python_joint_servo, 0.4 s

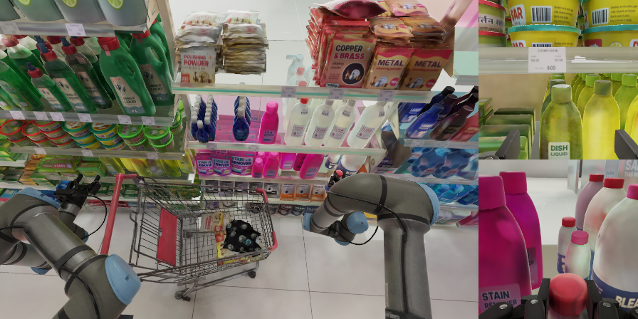R joints -102 -172 -92 67 99 -3, 706 -555 -447, 96 -7 -27, -7 -100 0, 35. L joints -30 -185 -71 69 28 5, 645 695 -463, 100 -4 -3, -4 -100 1, 87. Camera 73 -89 511, 59 3 -81, 5 -100 0
right.servo_j([-1.781, -3.002, -1.609, 1.166, 1.721, -0.050])
right.gripper.move(0.035)
left.servo_j([-0.520, -3.227, -1.231, 1.207, 0.495, 0.089])
left.gripper.move(0.087)

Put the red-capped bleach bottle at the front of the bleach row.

right.servo_j([-1.750, -3.048, -1.341, 0.941, 1.691, -0.040])
right.gripper.move(0.000)
